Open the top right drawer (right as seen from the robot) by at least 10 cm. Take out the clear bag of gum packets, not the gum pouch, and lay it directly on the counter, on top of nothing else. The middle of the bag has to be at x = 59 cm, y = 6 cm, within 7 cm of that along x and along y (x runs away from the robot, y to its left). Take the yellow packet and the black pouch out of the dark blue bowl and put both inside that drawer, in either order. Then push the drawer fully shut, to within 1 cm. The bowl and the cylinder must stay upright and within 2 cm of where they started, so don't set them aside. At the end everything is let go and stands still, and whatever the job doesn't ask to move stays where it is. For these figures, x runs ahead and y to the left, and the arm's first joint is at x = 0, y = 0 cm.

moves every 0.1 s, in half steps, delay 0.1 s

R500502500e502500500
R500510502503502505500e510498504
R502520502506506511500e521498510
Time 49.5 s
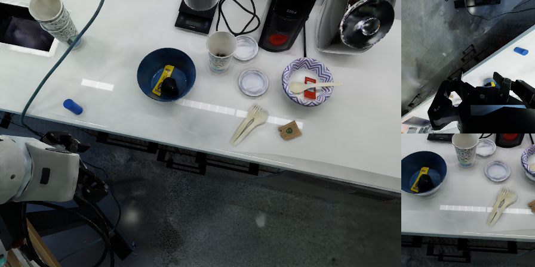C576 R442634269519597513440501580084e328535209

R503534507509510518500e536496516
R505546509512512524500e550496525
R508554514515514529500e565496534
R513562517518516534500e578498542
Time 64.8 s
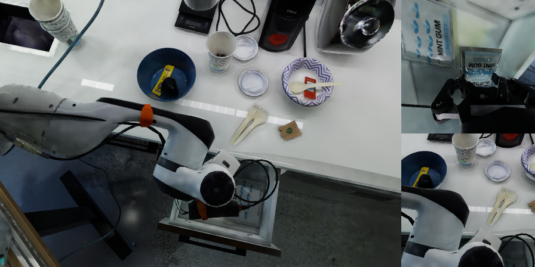C576 R499710269495599515400495495070e390607278

R499506504
R499506504
R499506504
R499506504
R499506504
R499506504
R499506504
R499506504
R499506504
R499506504
R499506504
R499506504
R499506504
R498496479498506502490
R496484455494512501490
R492470432489520502490
R490454417487526504490
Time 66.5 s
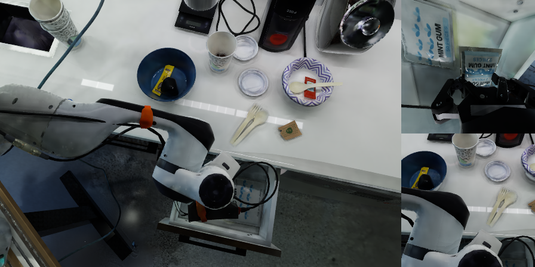C576 R499710265496599514400496498070e390607278

R489420425483530507490
R488388439478532508490
R482358464480530509490
R473342483484528509490
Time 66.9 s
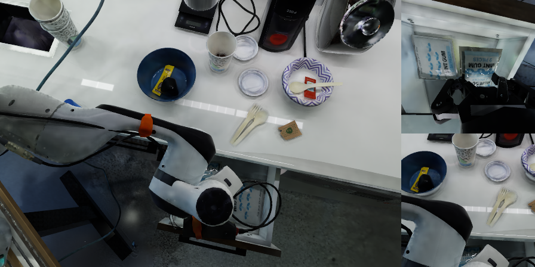C576 R499701254497600506401496511070e388603279

R460328499493522507490
R448322505499516506490
R427326522505512505490
R410332537507510505490
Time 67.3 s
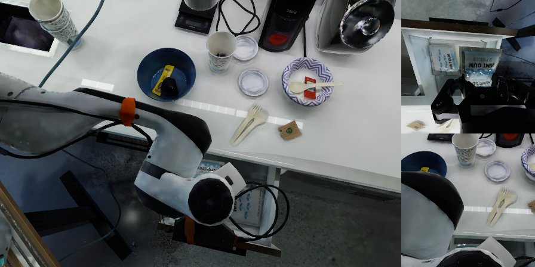C576 R496679254498600503401498517070e381594282

R389366566509508506490
R371396587507508505490
R360430603507508505490
R355450608505508505490
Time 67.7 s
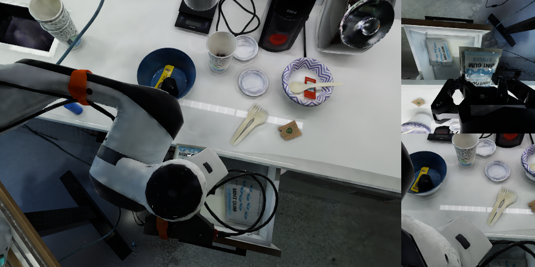C576 R481665265499600508401497517070e366584287

R357458607503508505490
R366456604504508503490
R374454604504508501490
R380450605506510499490
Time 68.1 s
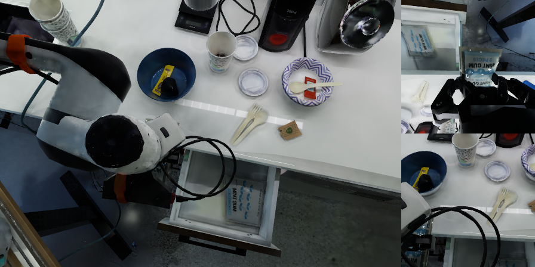C576 R460664282496600509401495516069e345581292

R384450607509510497490
R387448610509510497490
R394454617509510495490
R403458625509510495490
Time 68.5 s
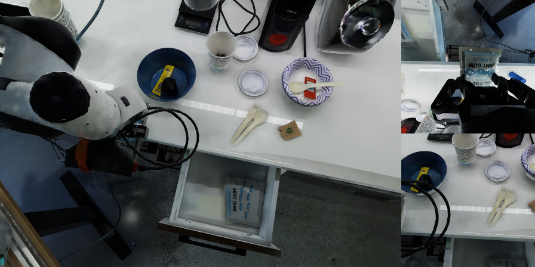C576 R441663298495599511402494516069e326580292

R419470634507510495490
R433478640505508497490
R455492626503508496490
R472506613501508496490
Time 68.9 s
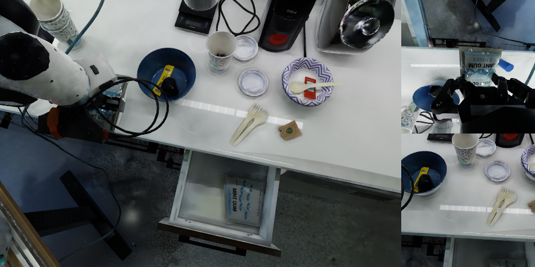C576 R426664317495599514402493517069e313580290

R495512576499508496490
R510514548499508496490
R519510528499508496490
R521508522501506496490
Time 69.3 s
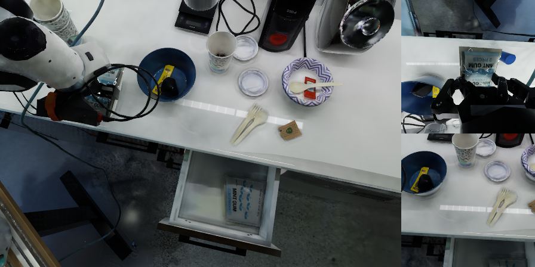C576 R423669325496599514402494517069e310583290

R519510520499506496490
R519510520498506498490
R517510517498506498515
R515510517496506497515
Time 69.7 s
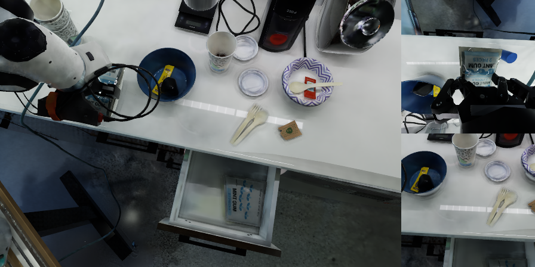C576 R423669325496599515402494518069e311583290

R515510517496506497515
R516504515496504497509
R518486515
R516474515
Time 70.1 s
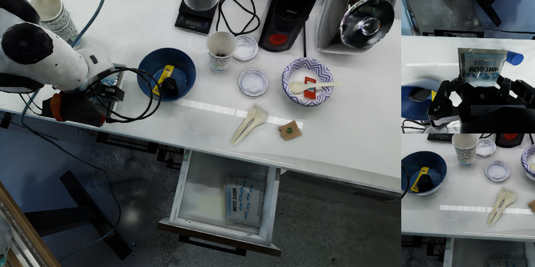C576 R424674326497599513402495519084e311585291

R508474512
R501478506
R496488499
R490496496
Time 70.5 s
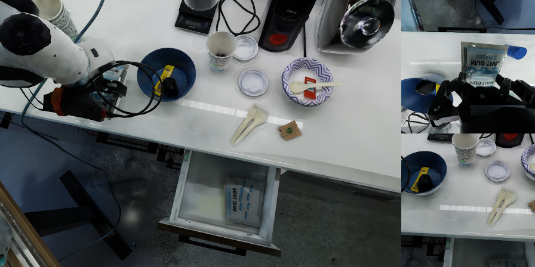C576 R427670328500599514402497520084e312586292

R490500496
R490502496
R495470495
R497438495
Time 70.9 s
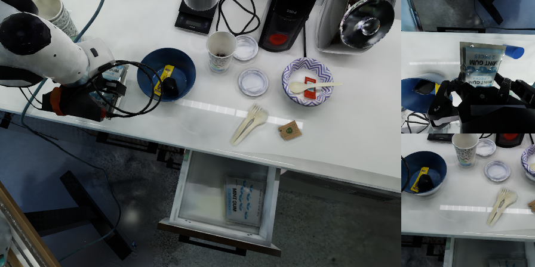C576 R426670327498599514402495520084e312585292

R508406499498502500500
R517388509498506500500
R557416524496516501500
R595448537491524503500
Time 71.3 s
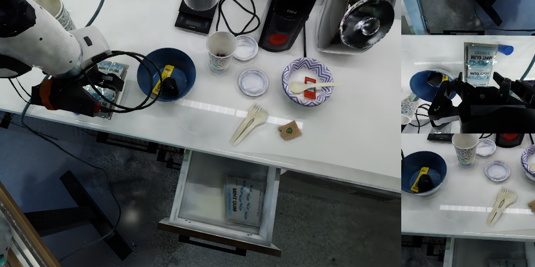C576 R429656327500599513403497524084e316584292

R634482544487530506500
R658500548485532505500
R664510551483532505500
R659512554481532505500
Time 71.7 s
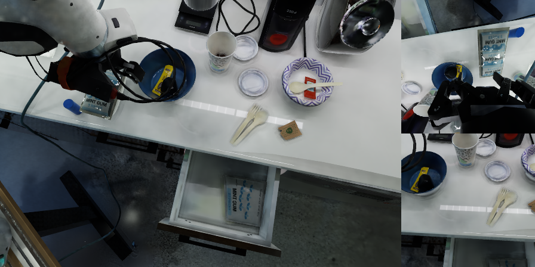C576 R450652332501600508408497540084e333585294

R629512549483526503500
R602514544484522501500
R557514534486512502500
R524514527489504502500
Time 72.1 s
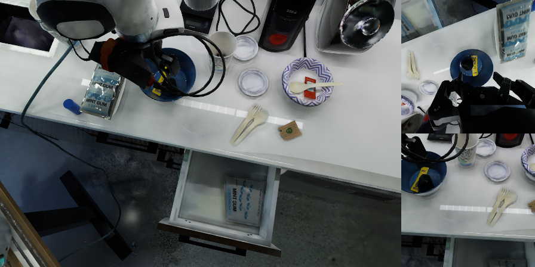C576 R468653337500600503415499552084e354589294

R502512521492500501500
R493512517494500501500
R492512513
R492514509
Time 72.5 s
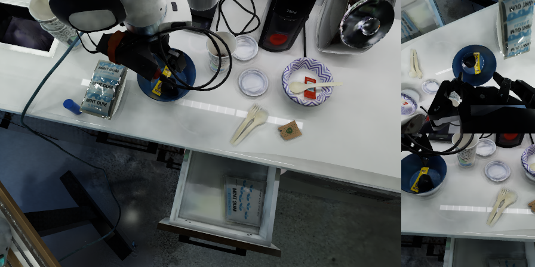C576 R469652339500600501415500553084e359591293

R495514505
R498510502
R500506500
hold
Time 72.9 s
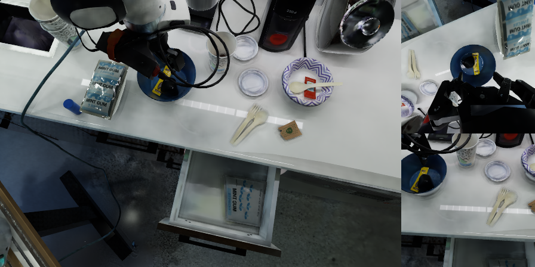C576 R469654339500600499415500553084e359591293

hold
hold
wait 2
R500506498502522500495
R503512492502544500495
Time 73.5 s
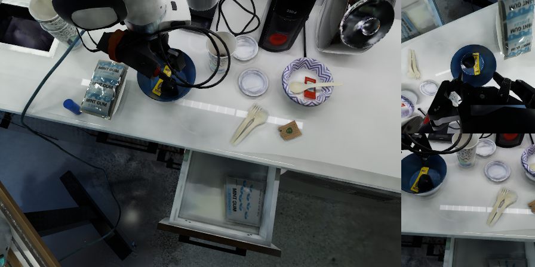C576 R469654339500600499416500555083e359592293

R506522489500566500490
R509530485500580500494
R509538483502588500489
R511540484502592498494
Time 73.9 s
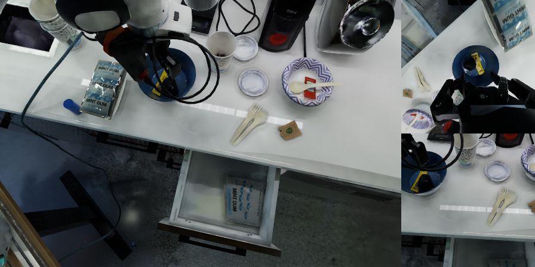C576 R470657337499600498442502581073e360593294

R511540486504592499487
R511538486505594497492
R512532488505582497490
R512526490505570495500
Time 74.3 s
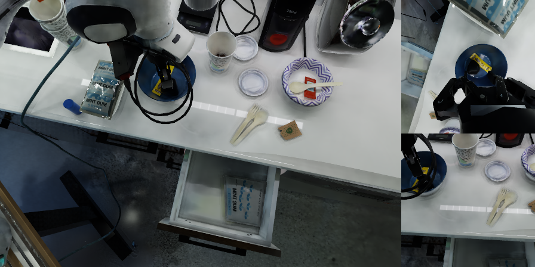C576 R471663335498600497485502599059e360596294

R511516496505546495500
R511508498505526495500
R510502500505512495500
R510500502505506495500
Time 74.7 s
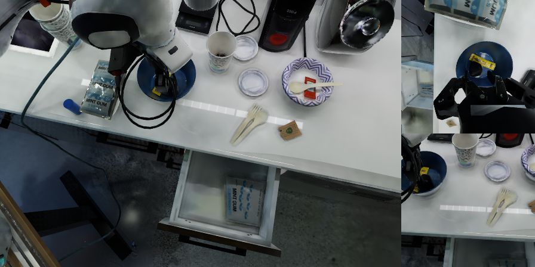C576 R471664334497600497503503600056e361597294

R510500502505504495500
R510500502505502495500
R510500500505502495500
R506502499
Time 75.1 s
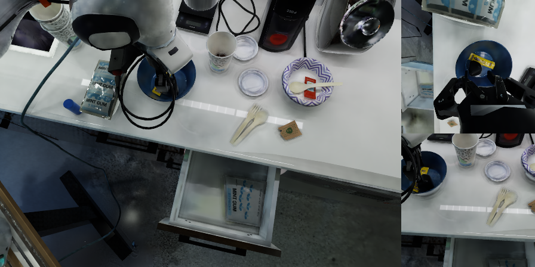C576 R472664335498600499505501600056e360597294

hold
hold
R496500501
hold
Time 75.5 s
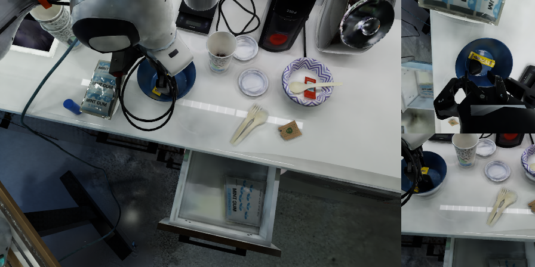C576 R472665335499600500506500600056e360598295

hold
hold
hold
hold
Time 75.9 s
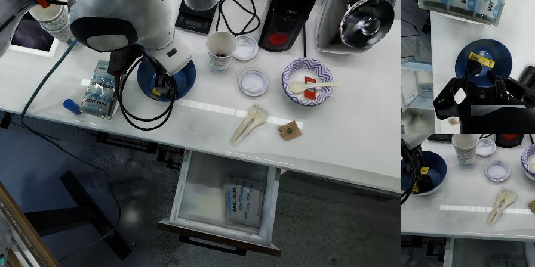C576 R472664334500600500505500600056e359598295

hold
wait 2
R500518500
R500536500
R500552500
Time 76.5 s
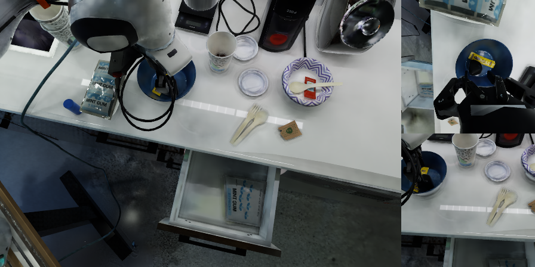C576 R472665334499600500505500600056e359598295

R500564500
R498560500
R498552500
R498540502
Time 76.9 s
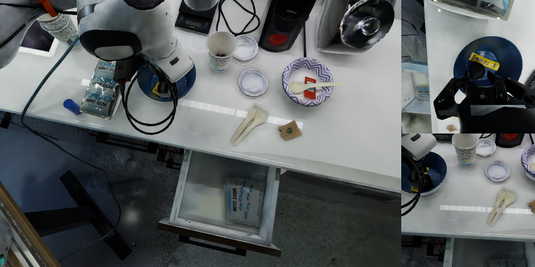C576 R472674334499600500505500600056e359601296

R497532504
R497520504
R495512503
R495506503500500500460
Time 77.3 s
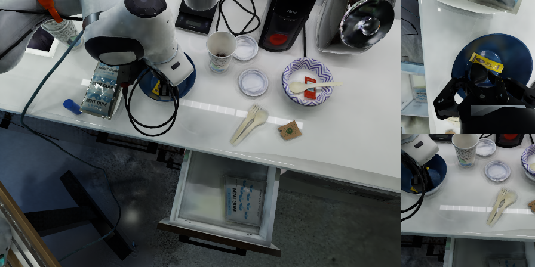C576 R472677334500600499505501600056e359603296

R495504503500500500460
R495504503500500500460
R495504503500500500460
R496504501500500500464
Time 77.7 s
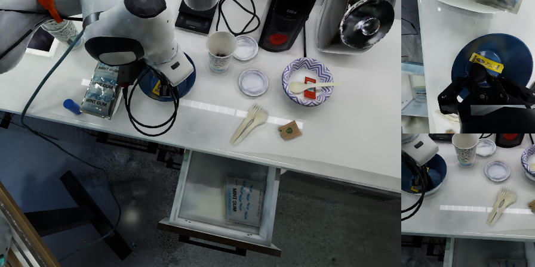C576 R472677334500600499504501600035e359603296

R496504501500500500465
R496504501500500500465
R496504501
R496504499
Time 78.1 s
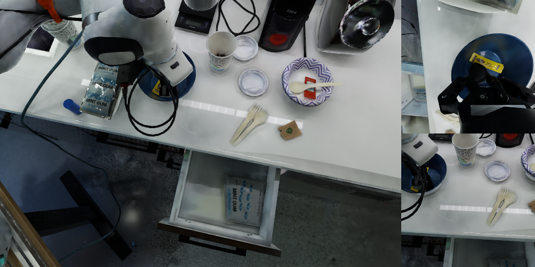C576 R472678334500600499504501600035e358603296

R498502500
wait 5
R498470500
R498438500
R499398496
R501362492502498502490
